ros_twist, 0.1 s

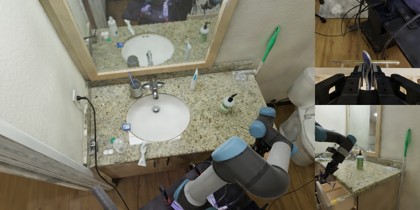R 474 30 37, -33 -52 -79, -85 53 0, 12. Camera -154 208 1213, 29 35 -89, 77 -64 0

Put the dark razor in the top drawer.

twist: {linear: {x: 0.014, y: 0.020, z: -0.049}, angular: {x: 0.00, y: 0.00, z: 0.00}}
gripper: {position: 0.000}
